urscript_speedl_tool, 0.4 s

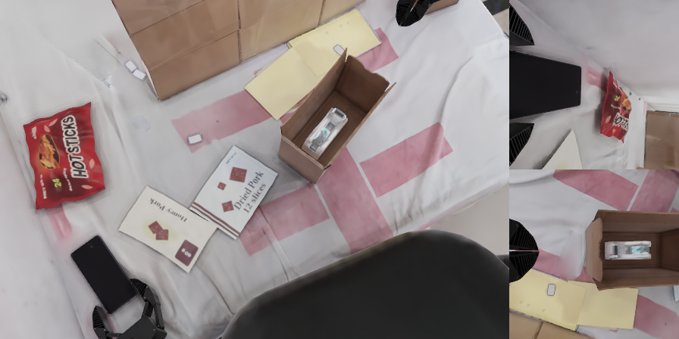R 283 740 472, -16 97 -20, -78 0 63, 0. L -293 964 -29, -60 31 74, 78 0 63, 82. Camera 976, 0 97 24, 100 0 0

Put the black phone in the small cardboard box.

speedl(in_tool([0.000, 0.000, 0.000, 0.00, 0.00, 0.00]), a=5) # right
rq_move(255) # right
speedl(in_tool([-0.002, -0.002, -0.002, 0.01, 0.00, 0.00]), a=5) # left
rq_move(33) # left
